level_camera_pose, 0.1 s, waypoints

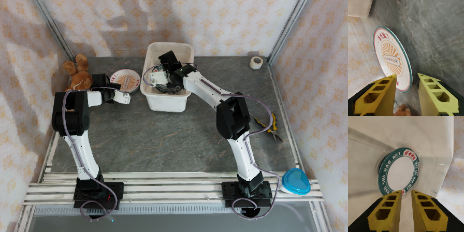R -23 784 668, -18 73 66, -18 -68 71, 18. L -294 916 672, 22 72 66, -22 70 -68, 37. Camera 946, 0 87 50, 100 0 0
R494696417482573566482432571018 L426729418522572566478570432037

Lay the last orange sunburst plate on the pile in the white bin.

R494707418485581558479441578025 L427730422520572567480570431030
